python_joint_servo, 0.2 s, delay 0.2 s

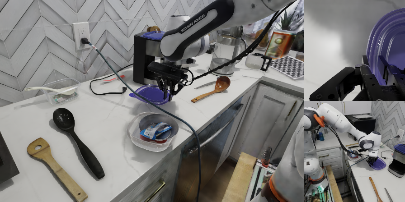R joints -2 1 -15 -129 2 132 69, 507 -144 38, 1 2 -100, 100 5 1, 21. Camera 152 509 476, 47 -70 -53, -80 -59 6
arm.servo_j([-0.030, 0.025, -0.255, -2.254, 0.043, 2.304, 1.198])
arm.gripper.move(0.021)

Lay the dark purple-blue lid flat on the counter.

arm.servo_j([-0.038, -0.050, -0.260, -2.293, -0.018, 2.265, 1.296])
arm.gripper.move(0.000)
